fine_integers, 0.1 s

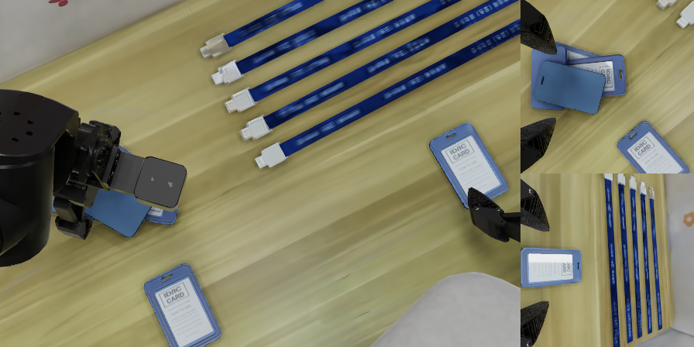R 234 -318 85, 66 4 -75, 1 -100 -4, 87. L 444 146 68, 1 1 -100, -74 67 0, 81. Camera 192 41 1020, 18 -9 -98, -44 -90 0
23445,-31830,8464,-29010,135,-10907,8705,44423,14562,6850,-12647,28663,93,8141

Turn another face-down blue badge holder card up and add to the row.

23444,-31834,8465,-29011,146,-10918,8842,44209,14598,6683,-11293,29136,53,8237
